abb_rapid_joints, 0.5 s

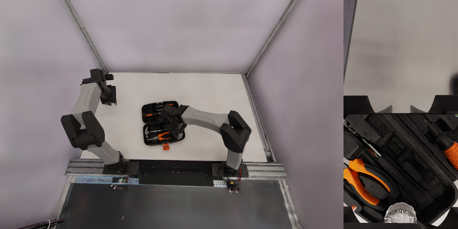R joints 56 109 79 -50 0 1, 193 -21 42, 9 14 -99, 82 -57 -1, 48. L joints 13 97 82 -53 2 5, 348 385 128, 39 6 -92, 14 -99 0, 30. Camera -123 14 843, 49 1 -87, 2 -100 0
T_ROB_R: MoveAbsJ [55.6,108.5,78.6,-50.3,-0.4,0.6], vmax, fine, tool0;
T_ROB_R: g_MoveTo 48.1;
T_ROB_L: MoveAbsJ [13.1,96.6,82.4,-52.8,2.2,4.9], vmax, fine, tool0;
T_ROB_L: g_MoveTo 30.3;

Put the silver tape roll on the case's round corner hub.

T_ROB_R: MoveAbsJ [55.6,109.0,77.0,-48.9,-0.4,0.8], vmax, fine, tool0;
T_ROB_R: g_MoveTo 5.0;
T_ROB_L: g_MoveTo 30.1;
